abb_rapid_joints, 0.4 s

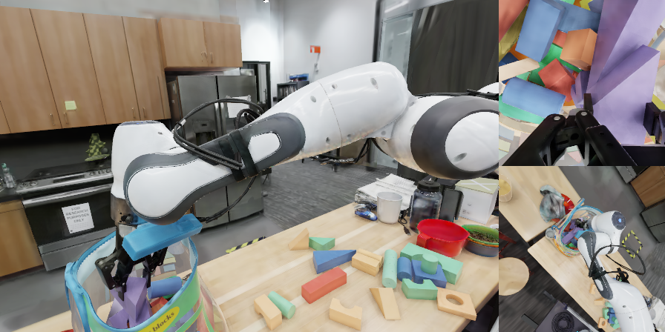R joints 45 47 4 -62 2 121 30, 543 609 220, 8 20 -98, -29 94 16, 48. Camera 59 635 585, 79 -55 -28, -59 -81 -7
MoveAbsJ [44.9,46.9,3.8,-62.4,1.5,121.3,29.8], vmax, fine, tool0;
g_MoveTo 48.2;

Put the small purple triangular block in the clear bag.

MoveAbsJ [44.9,46.4,3.7,-62.7,1.4,121.0,29.8], vmax, fine, tool0;
g_MoveTo 8.0;
